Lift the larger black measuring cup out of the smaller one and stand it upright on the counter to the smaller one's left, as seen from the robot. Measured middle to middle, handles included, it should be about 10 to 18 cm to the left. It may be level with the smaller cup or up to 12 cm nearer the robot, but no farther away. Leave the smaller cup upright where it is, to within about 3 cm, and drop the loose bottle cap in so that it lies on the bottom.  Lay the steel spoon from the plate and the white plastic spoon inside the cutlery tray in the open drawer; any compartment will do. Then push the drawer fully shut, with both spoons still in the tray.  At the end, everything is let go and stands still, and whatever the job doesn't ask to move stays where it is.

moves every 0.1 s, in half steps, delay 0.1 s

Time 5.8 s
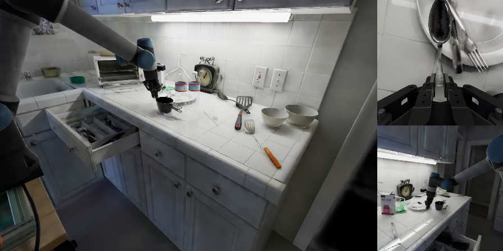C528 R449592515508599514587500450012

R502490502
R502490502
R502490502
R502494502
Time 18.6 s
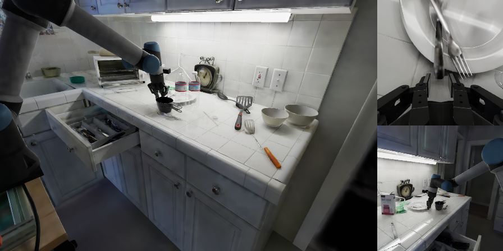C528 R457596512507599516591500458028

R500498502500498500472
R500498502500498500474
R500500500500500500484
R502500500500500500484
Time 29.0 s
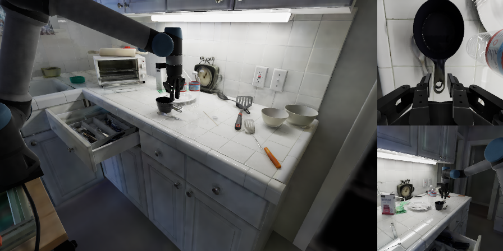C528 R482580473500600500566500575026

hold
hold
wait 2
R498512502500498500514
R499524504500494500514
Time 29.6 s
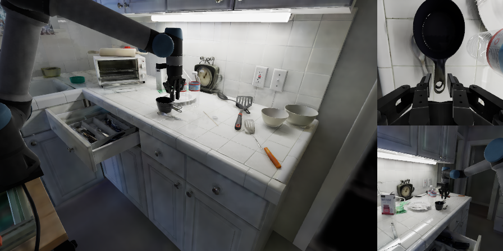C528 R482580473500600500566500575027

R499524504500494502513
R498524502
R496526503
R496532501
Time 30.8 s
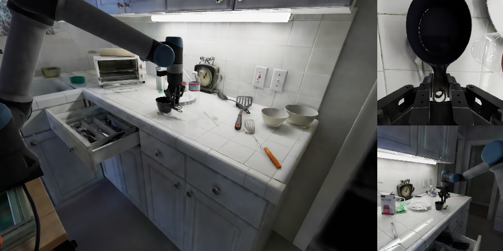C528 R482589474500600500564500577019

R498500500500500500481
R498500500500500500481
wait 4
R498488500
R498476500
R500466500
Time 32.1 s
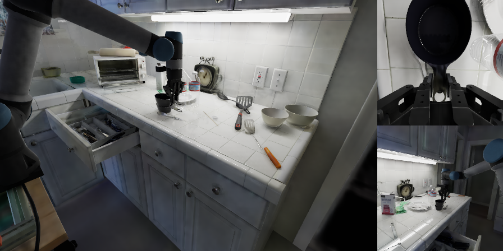C528 R481582474499600500564501577019

R505462503
R505474503
R505484503
R506490501
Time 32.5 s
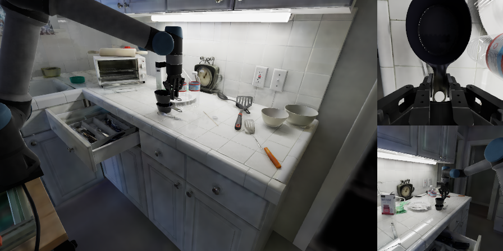C528 R481579474499600500564501577019

R504492501
R504492501
R504494501
R504496499
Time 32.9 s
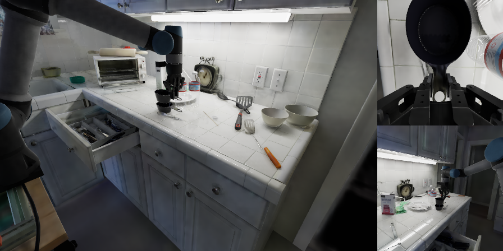C528 R481578474500600500564500577019

hold
hold
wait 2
R490500502500504500490
R467500510500516500490
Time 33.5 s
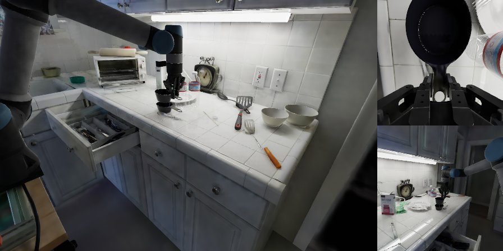C528 R481578474500600500565500576019

R440500517500530500490
R422502520500538500490
R422504518500536500490
R441504512500526500490
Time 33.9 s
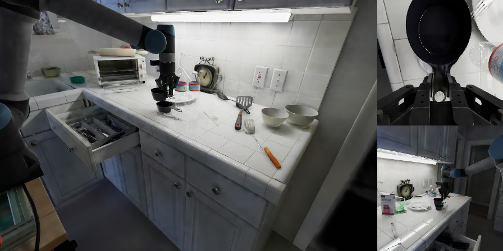C528 R470578477500600500579500562019

R471502507500512500490
R490502502
R496502501
R496502501
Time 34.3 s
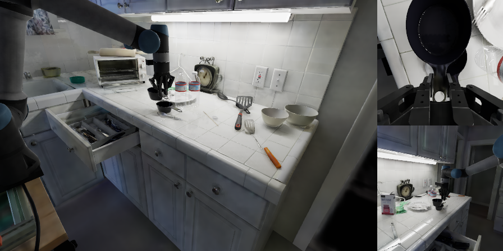C528 R466578478500600500582500557019

R496502501
R498502500
hold
R485506509500504500490
R453516524500510500490
R414528541500520500490
R391534549500524500490
R392534543500524500490
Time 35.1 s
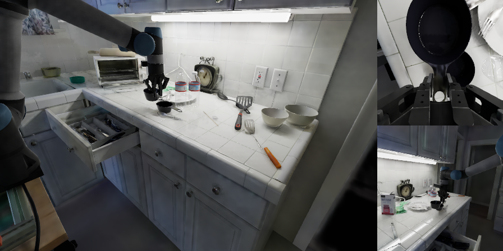C528 R453582484500600500587500549019

R420524530500516500490
R462512513500508500490
R490502504
hold
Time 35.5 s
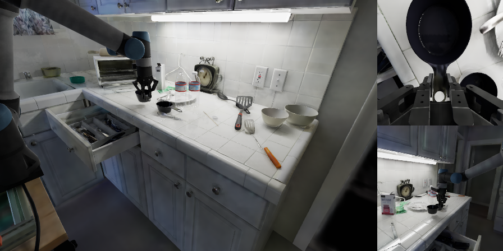C528 R443585488500600500590500543019

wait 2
R500512498
R500524498
R500532500
R500532500
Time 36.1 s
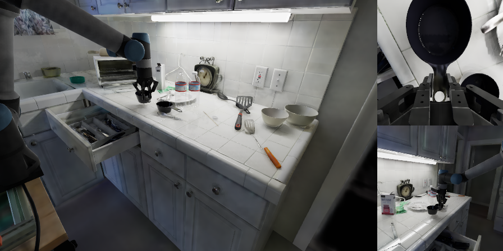C528 R443587487501600500590499543019

R500522500
R500518498
R500518498
R500518498
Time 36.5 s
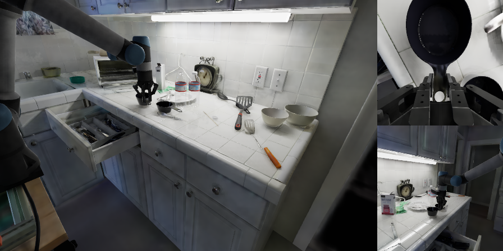C528 R443590488501600501590499543019

R500516500
R500510500498500502525
R500508498498500502525
R500504498498500502525
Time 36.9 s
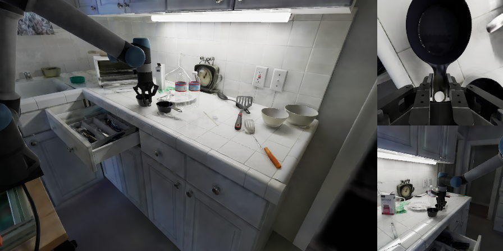C528 R443592487500600500590500543029

R500504500500500500515
R502492500
R502478500
R500466500
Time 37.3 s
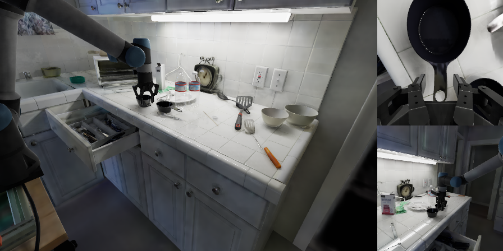C528 R443590487500600500590500543044

R500464500
R502464500
R502468502
R502478502
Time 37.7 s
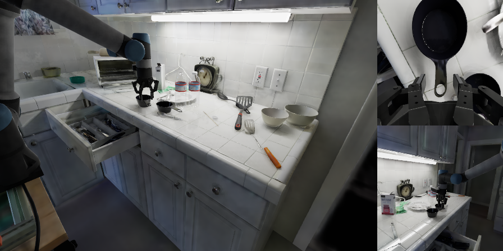C528 R443585487500600500590500543044

R502488502
R502494500
R500494502
R500496500
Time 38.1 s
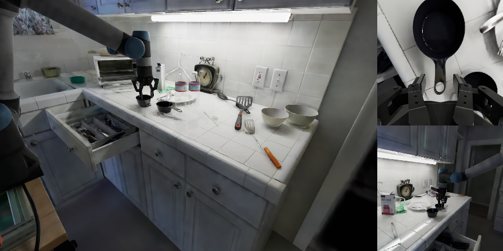C528 R443584487500600500590500543044

hold
hold
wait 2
R558500484500510500500
R682502438500528500500
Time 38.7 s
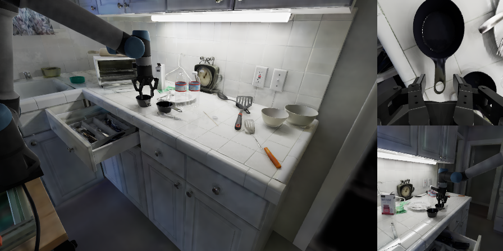C528 R445583487500600500591500542044

R789508379500544500500
R714510402500532500500
R642512418500522502500
R551508467498508502500
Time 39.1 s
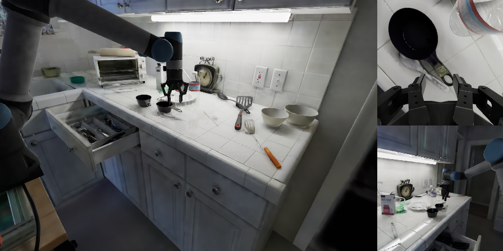C528 R483584471500600500597500523044

R540508475498506502500
R500506500
R500506500
R500506500
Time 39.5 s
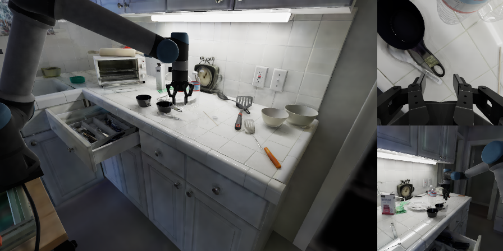C528 R488584468500600500598500520044

R500506500
R500504500
hold
R514502502
R549506504
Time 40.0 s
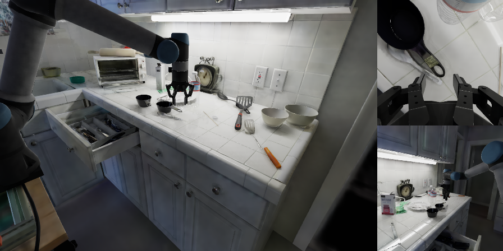C528 R488585468499600500598501520044

R596510504500502500500
R636518501500504500500
R655526495500506500500
R654534489500506500500
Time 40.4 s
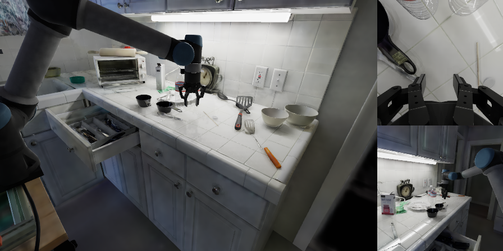C528 R510587468500600500598501518044

R639538484500506500500
R611536483
R571526488
R529512493
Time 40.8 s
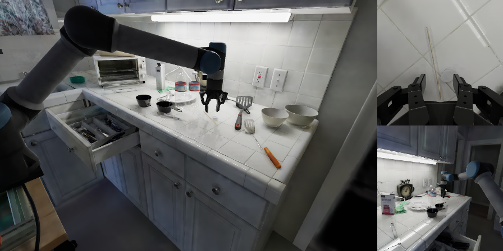C528 R531594465500600500599500516044

R508504497
hold
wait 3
R500500500500486500500
R500502500500472500500
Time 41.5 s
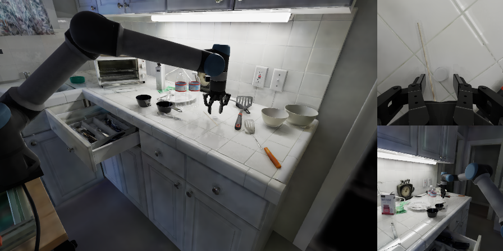C528 R532594465499600500599501517044

R502504500500460500500
R502506500500460500500
R502508500500460500500
R502506500500460500500
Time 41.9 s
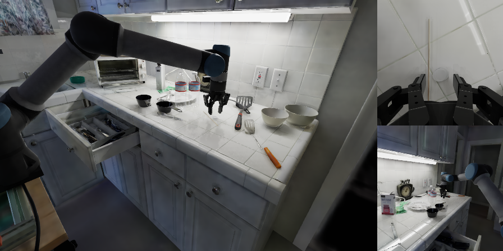C528 R532595465500600500591500541044

R502508500500460500500
R502508500500460500500
R502508500500460500500
R502508500500460500500
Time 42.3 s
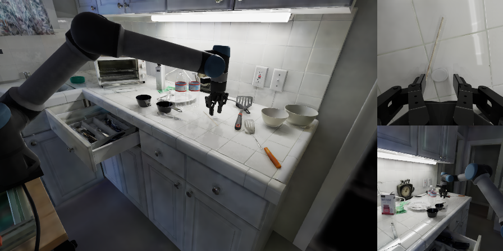C528 R533595465500600500578500563044

R502514500500476500500
R502518500500490500500
R500522500
R498516500
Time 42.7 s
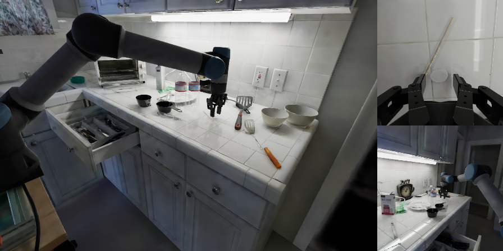C528 R533597465500600500570500571044

R498514500
R498514500
R498512500
R498508500
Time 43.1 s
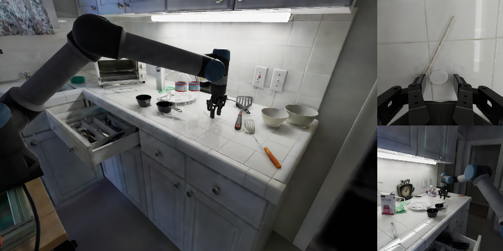C528 R533599465500600500570500571044

R498506500
R498504500
R498504500500500500460
R498504500500500500460
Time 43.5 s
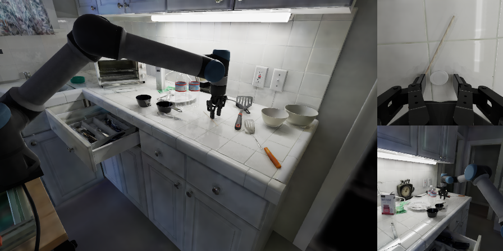C528 R533599465500600500570500571042

R500502500500500500460
R500500500500500500473
R500500500500500500473
R500500500500500500473
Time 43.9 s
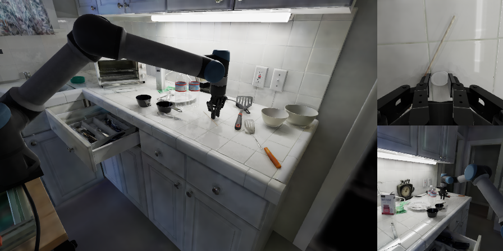C528 R533600465500600500570500571026

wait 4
R500488500
R500476500
R500466500
R500466500
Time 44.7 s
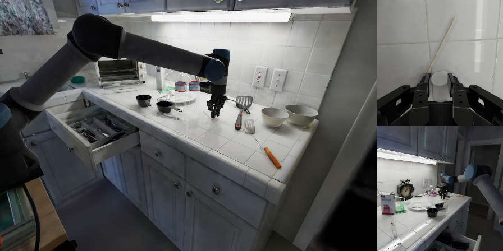C528 R533598465499600499570501571026

R502474502
R502482502
R504486501
R502490502
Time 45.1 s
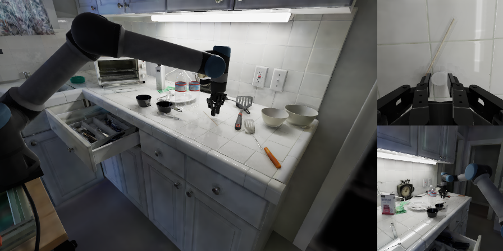C528 R532596465499600499570501571026

R502490502
R502490502
R502492500
R502494500
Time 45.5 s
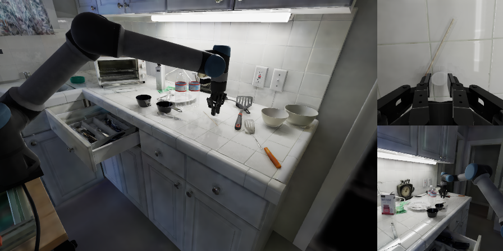C528 R533595465500600500570501571026

R502496500
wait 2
R494496503
R475486508500496500490
R444476516502492498490
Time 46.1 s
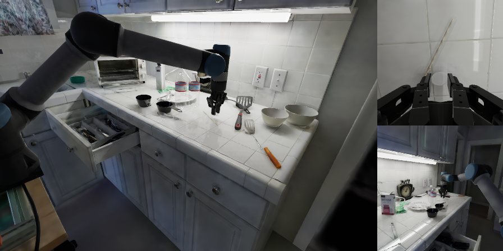C528 R532594466500600500570500571026

R412466521502490498490
R386462524502488498490
R366458523502486498490
R349464518501482496490
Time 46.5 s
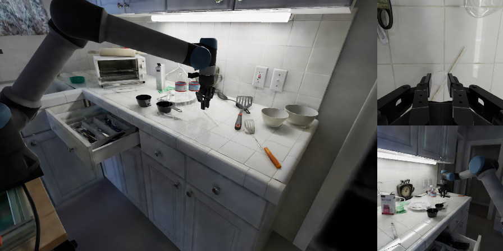C528 R513587469502600501565498576026

R340468512501482496490
R339478506501484496490
R348484500502486498490
R365494495502488498490
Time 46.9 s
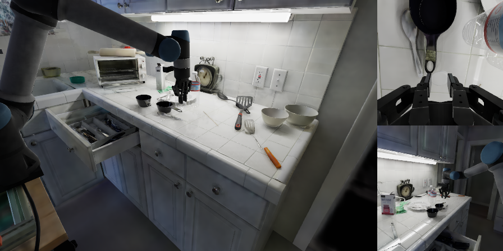C528 R485581471505600502557496582026

R395498492500490498490
R432502494500492498490
R469502497
R490504500
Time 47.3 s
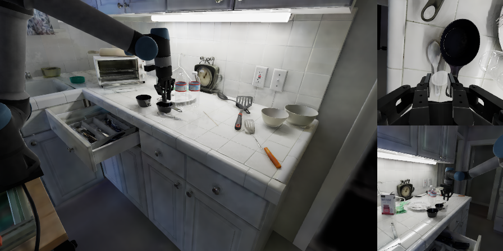C528 R471580470506600503552495585025

R496504501
R496506501
R498504500
hold
R492514534500494500490
R476536597500484500490
R469546623500480500490
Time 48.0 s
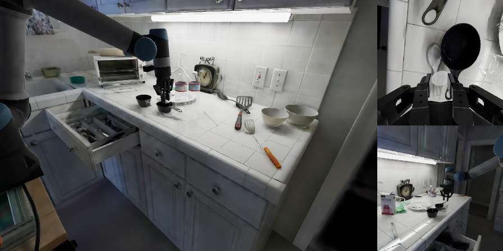C528 R469583476506600503549495587025

R480530581500488500490
R494510523
hold
hold
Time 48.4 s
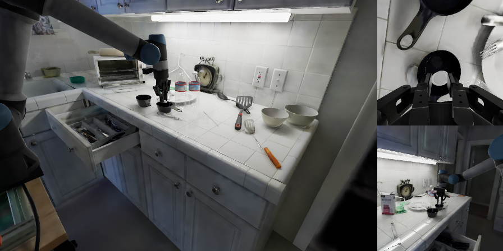C528 R466587486506600503544495590025

hold
R502512500
R502524500
R502532500
R502530500
R502522500
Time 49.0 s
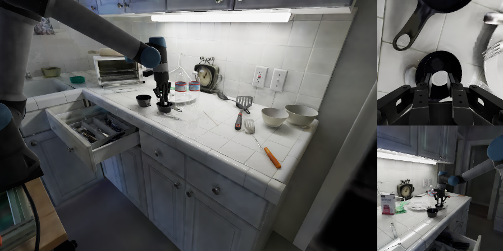C528 R466591486506600504544494590025

R500514498
R500508498
R500508498500500500514
R500506498500500500511
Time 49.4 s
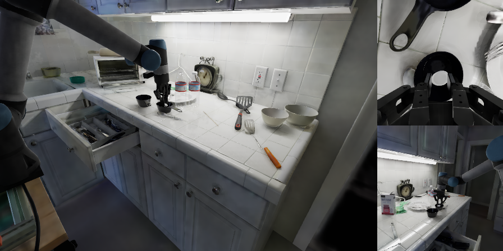C528 R467592486506600504544494590025

R500506498500500500511
R500504498
R500490498
R498478498
